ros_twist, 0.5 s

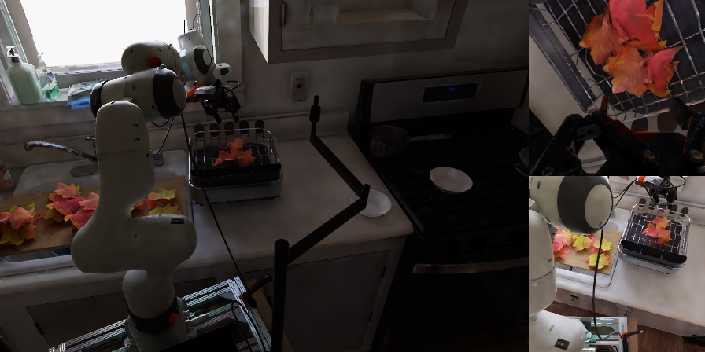R 574 -436 194, -20 -30 -93, 73 60 -34, 76. Camera -635 10 936, 71 -35 -61, -44 -90 1

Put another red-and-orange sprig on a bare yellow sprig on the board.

twist: {linear: {x: 0.002, y: -0.011, z: -0.001}, angular: {x: 0.01, y: 0.00, z: -0.01}}
gripper: {position: 0.076}
